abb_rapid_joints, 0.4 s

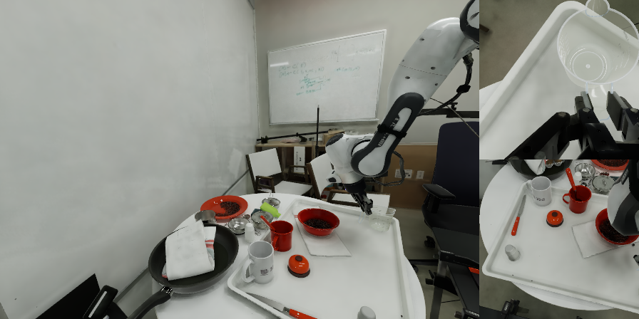R joints -30 27 0 -126 -36 136 -32, 387 -300 95, -36 -26 -90, -55 84 -2, 24. Camera 406 559 528, 55 -80 -25, -83 -55 -7
MoveAbsJ [-29.5,27.3,-0.2,-126.5,-36.0,135.9,-32.4], vmax, fine, tool0;
g_MoveTo 23.8;

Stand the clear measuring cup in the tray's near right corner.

MoveAbsJ [-29.2,28.5,-0.3,-126.1,-36.7,137.5,-31.9], vmax, fine, tool0;
g_MoveTo 0.0;
